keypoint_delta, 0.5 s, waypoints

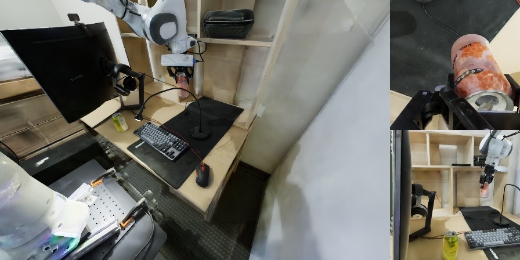R -70 253 716, 4 96 27, -99 0 11, 63. Camera 554, 0 65 76, 100 0 0

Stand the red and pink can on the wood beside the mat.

R662465445507500482523500514
